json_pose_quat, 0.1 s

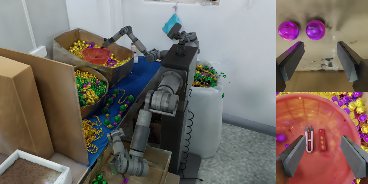R 812 -445 271, 75 -12 -65, -15 -99 0, 44. L 174 485 -143, -41 12 -90, -17 -98 -5, 42. Camera -299 1453 1258, 31 -76 -56, -93 -38 0
{"right": {"position": [0.812, -0.445, 0.271], "rotation": [0.032, 0.906, -0.070, 0.417], "gripper": 0.044}, "left": {"position": [0.174, 0.485, -0.143], "rotation": [0.042, -0.972, 0.077, 0.216], "gripper": 0.042}}

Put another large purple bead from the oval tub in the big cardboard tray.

{"right": {"gripper": 0.043}, "left": {"position": [0.184, 0.480, -0.087], "rotation": [0.048, -0.965, 0.076, 0.247], "gripper": 0.041}}
